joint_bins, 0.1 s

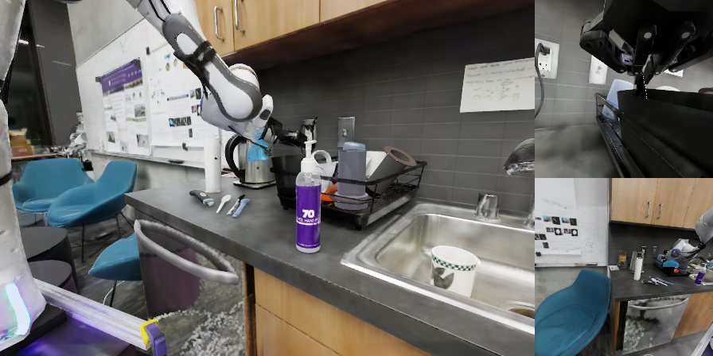R joints -13 17 -16 -115 -132 154 140, 626 -380 179, 58 -72 -38, -74 -66 13, 13. Camera -172 -570 240, 90 38 -19, 38 -92 -3

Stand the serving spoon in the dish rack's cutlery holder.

127 128 129 128 128 128 128 1
